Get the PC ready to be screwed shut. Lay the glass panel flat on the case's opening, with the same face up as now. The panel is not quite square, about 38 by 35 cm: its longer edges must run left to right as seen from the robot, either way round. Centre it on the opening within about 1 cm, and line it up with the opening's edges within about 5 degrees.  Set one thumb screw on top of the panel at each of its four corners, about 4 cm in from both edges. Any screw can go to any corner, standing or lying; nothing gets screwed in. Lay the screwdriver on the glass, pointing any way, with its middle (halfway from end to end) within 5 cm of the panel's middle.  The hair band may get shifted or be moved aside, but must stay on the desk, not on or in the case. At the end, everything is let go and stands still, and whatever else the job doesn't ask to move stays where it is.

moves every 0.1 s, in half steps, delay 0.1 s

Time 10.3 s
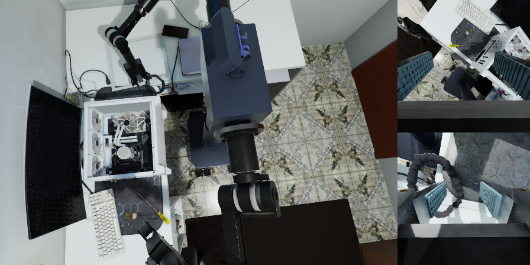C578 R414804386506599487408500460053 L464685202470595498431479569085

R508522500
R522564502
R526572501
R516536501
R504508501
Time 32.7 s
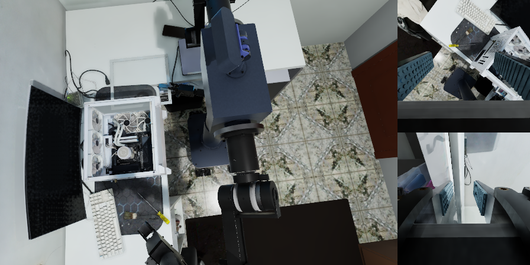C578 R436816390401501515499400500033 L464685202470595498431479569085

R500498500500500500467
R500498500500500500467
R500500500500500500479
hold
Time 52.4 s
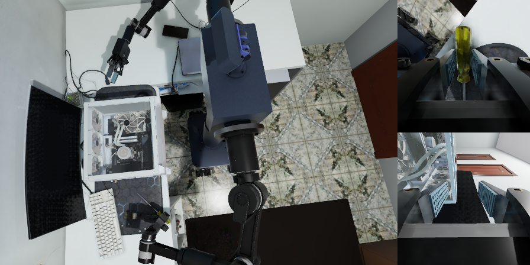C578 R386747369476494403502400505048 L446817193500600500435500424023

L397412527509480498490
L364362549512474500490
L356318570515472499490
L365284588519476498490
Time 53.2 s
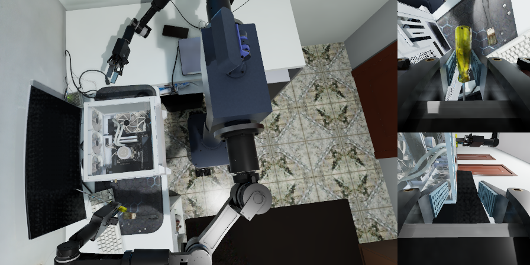C578 R386747369476494403502400505048 L403744220501598521463520409022

L494458519
L499492504
hold
hold
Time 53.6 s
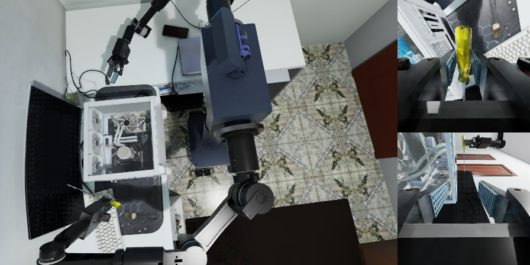C578 R386747369476494403502400505048 L403738223501598522463521410022

hold
L497506524498512502490
L492516582491542506490
L493530649482576509490
L505538695478598510490
L519538705480602510490
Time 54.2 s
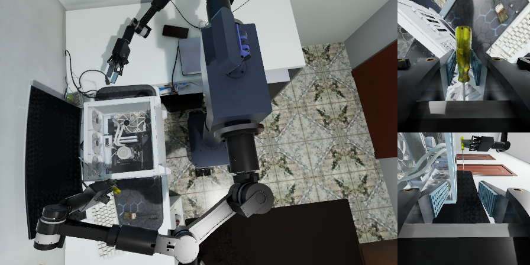C578 R386747369476494403502400505048 L402744251503600509422508438022

L528532679484586509490
L525522613489554506490
L512508543495520503490
L501500506
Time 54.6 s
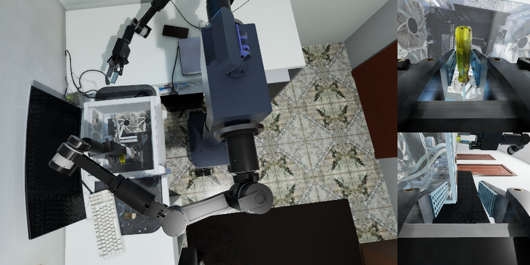C578 R386747369476494403502400505048 L407749277500600500402500478022

L500500500
hold
hold
L498500500500500500514
L500500500500500500512
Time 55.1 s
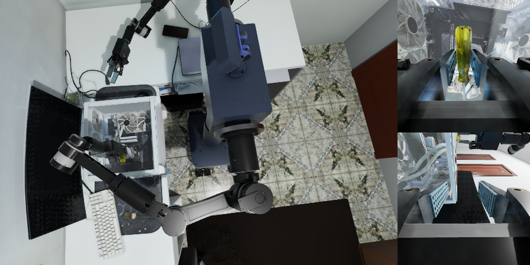C578 R386747369476494403502400505048 L407749276500600500403500477023

L500500500500500500510
hold
hold
hold
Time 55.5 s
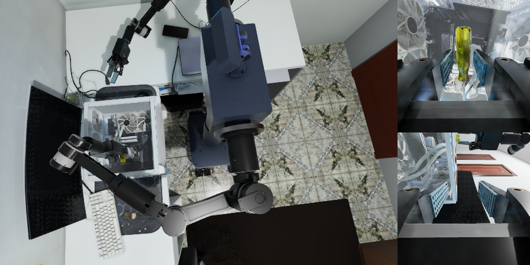C578 R386747369476494403502400505048 L407749276500600500403500477031

L512490449498482491500
L545464344492442476500
L579442281490414466500
L575450327493432472500
L532478429498474487500
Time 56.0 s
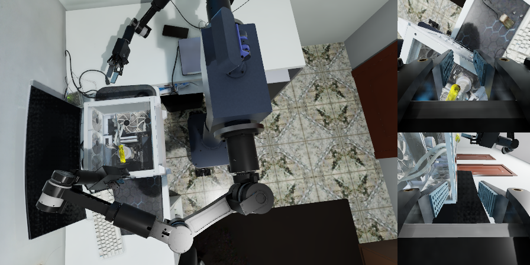C578 R386747369476494403502400505048 L419740240521598499427515433031

L506496489
hold
hold
hold
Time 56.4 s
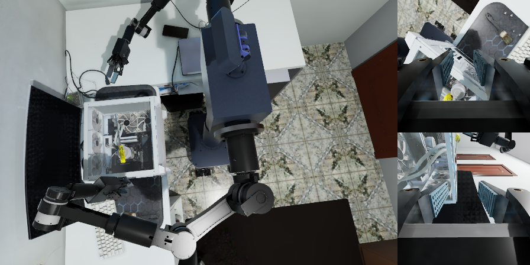C578 R386747369476494403502400505048 L420739239522598499428516432031

L494508497500496502500
L479530492501486506500
L459558482502474511500
L443584467504464513500
L434606452503454515500
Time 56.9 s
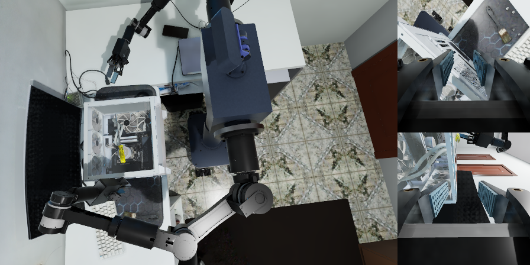C578 R386747369476494403502400505048 L412751236515599504440512421031

L431622436501446516500
L435630418500444518500
L440632401498442520500
L453632387496442520500
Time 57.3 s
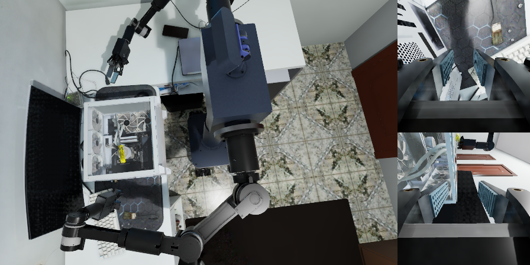C578 R386747369476494403502400505048 L397778219497600507479507403031

L466624381496444520500
L481610380494450519500
L492594386495458517500
L501576402495466513500
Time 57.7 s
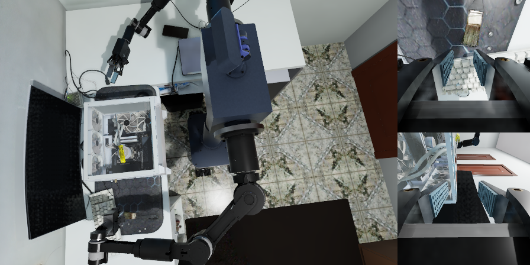C578 R386747369476494403502400505048 L391802194481598500517503401031

L504554425496474509500
L505530456497486506500
L503510484
hold
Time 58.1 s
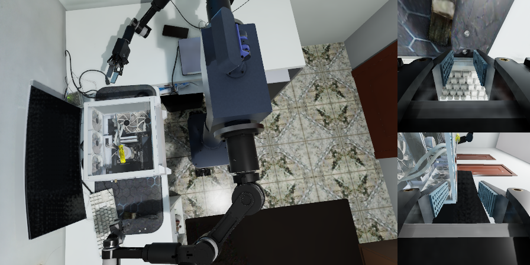C578 R386747369476494403502400505048 L392810183477597495529502404031

hold
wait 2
L496518499
L493548497
L492554498
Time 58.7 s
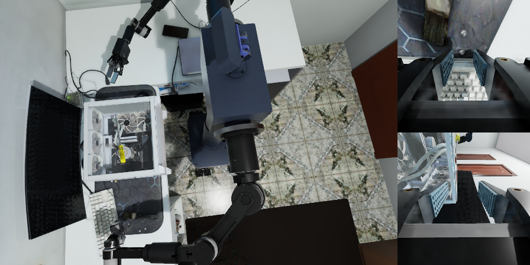C578 R386747369476494403502400505048 L391814182477597494529502404031

L497526504
L500506502
hold
hold
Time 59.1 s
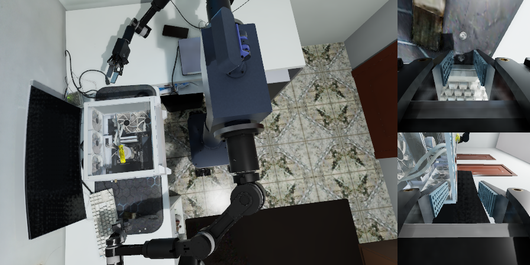C578 R386747369476494403502400505048 L391818182477597495530502404031

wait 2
L502500502500500500468
L500500502500500500468
L500500498500500500480
hold
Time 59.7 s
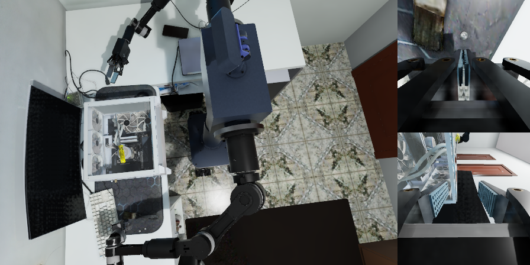C578 R386747369476494403502400505048 L391818182477597495529502404002

hold
hold
L493462523500516498498
L487390565499544494498
L491376566499546494498
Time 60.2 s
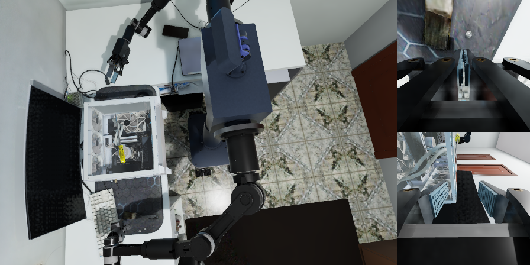C578 R386747369476494403502400505048 L389807190479598498513501401002

L496438530500520498498
L500488502
hold
hold
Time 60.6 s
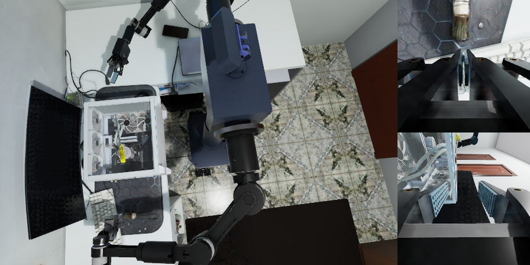C578 R386747369476494403502400505048 L389799194479598500504501400002

hold
L477472524502506502498
L424398589505518507498
L375308661507532516498
L369244711508544522498
L432342629504526513498
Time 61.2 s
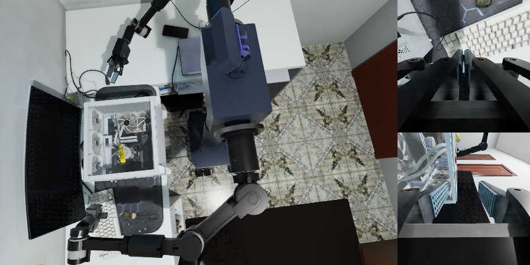C578 R386747369476494403502400505048 L368763223471595510481505402002

L460348623500526510498
L465304650497536514498
L479344626500526512498
L496442550499510504498
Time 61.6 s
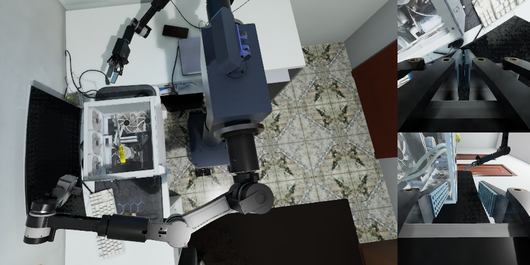C578 R386747369476494403502400505048 L361730250466593516462502408002

L498490508
hold
hold
hold
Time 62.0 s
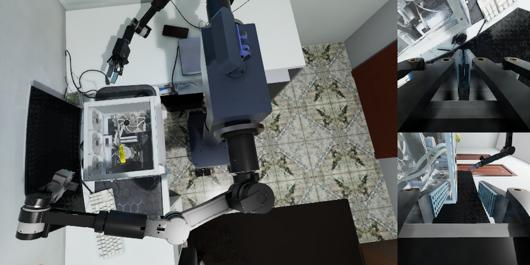C578 R386747369476494403502400505048 L361729250466593516461502408002

hold
L496510532500506502498
L483536619498526510498
L481562721499546518498
L502574792504556521498
L533570812508558520498
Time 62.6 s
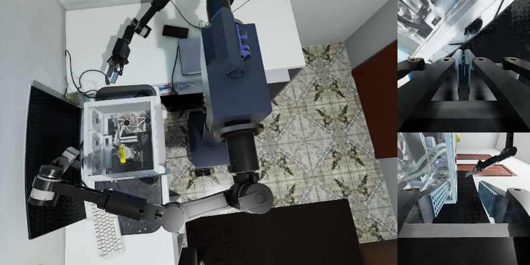C578 R386747369476494403502400505048 L358740291461588527436495423002

L553554773509550518498
L547530676506530511498
L523512570504510503498
L502502511
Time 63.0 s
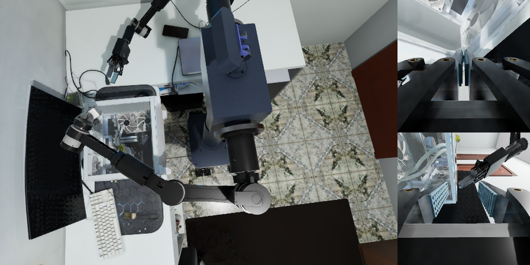C578 R386747369476494403502400505048 L367748331463583541420493441002

hold
hold
hold
L500498500500500500532
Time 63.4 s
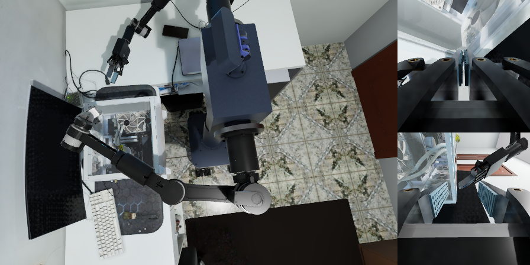C578 R386747369476494403502400505048 L367748331462583541420493441002

L500498500500500500532
L500500500500500500526
L500500500500500500508
hold
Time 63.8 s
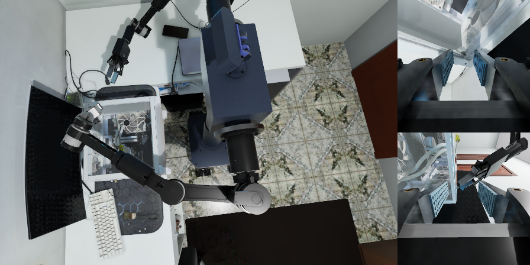C578 R386747369476494403502400505048 L367748331462583541420493441032

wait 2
L493494464493502503500
L475474369475508505500
L463446262456512506500
L474418197451510503500
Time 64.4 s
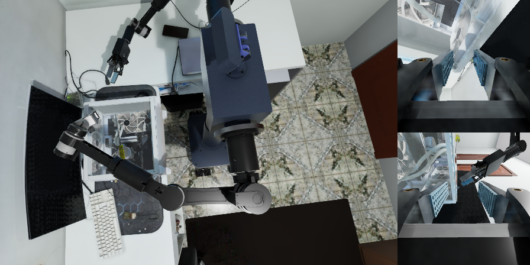C578 R386747369476494403502400505048 L363742304462588528416480449032

L501404191454508497500
L525412238462506495500
L526442334476502495500
L512476437492500498500
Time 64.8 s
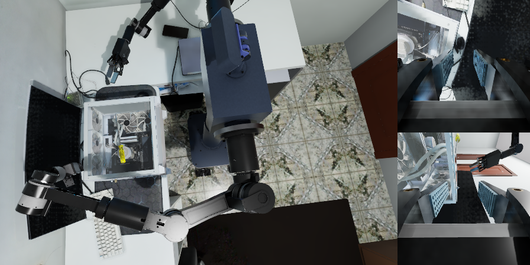C578 R386747369476494403502400505048 L365725249465594503414469461032

L502494492
hold
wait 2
L499524484500502498500
L502588439499504494500
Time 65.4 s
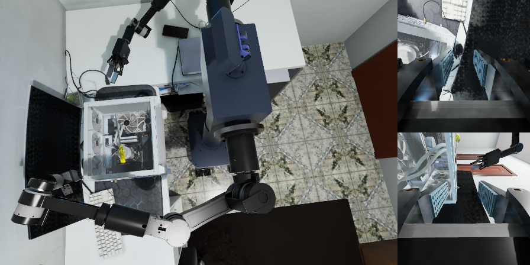C578 R386747369476494403502400505048 L365726248466594504412469463032

L514666387498508489500
L539728341497512485500
L578760309493512482500
L618762303490510480500
